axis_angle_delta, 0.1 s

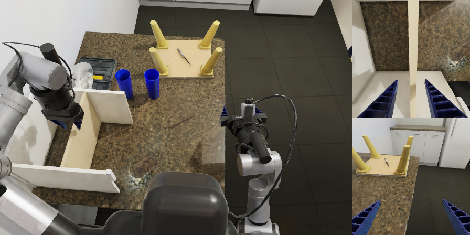R 534 -227 180, 95 13 -28, 14 -99 3, 103. L 375 361 247, -1 1 -100, -1 -100 -1, 47. Camera -22 -12 1051, 49 2 -87, 6 -100 1

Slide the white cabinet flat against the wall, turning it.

left position: 0.3 -0.3 3.8; rotation: -0.37 -0.93 -0.04 0.6; gripper: 4.8
